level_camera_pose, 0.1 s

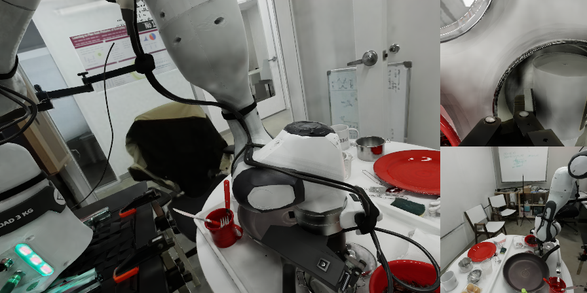R 101 465 315, 0 100 0, -62 0 79, 42. Camera 498, -10 35 93, 96 28 0
R525616329500600500438500579042

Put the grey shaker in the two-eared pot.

R525616329500600501438499578002
